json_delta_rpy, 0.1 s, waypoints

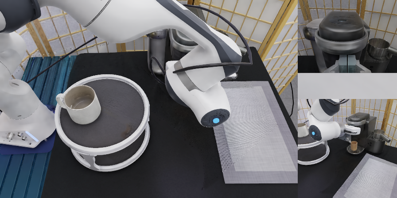R 592 98 261, 4 96 -27, 100 -3 3, 1. Camera 408 -444 785, 3 58 -81, 100 -5 0

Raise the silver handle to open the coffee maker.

{"arm": {"position": {"x": -10.9, "y": 10.5, "z": 58.0}, "rotation": {"roll": -5.5, "pitch": 1.9, "yaw": -0.3}, "grip": 0.01}}
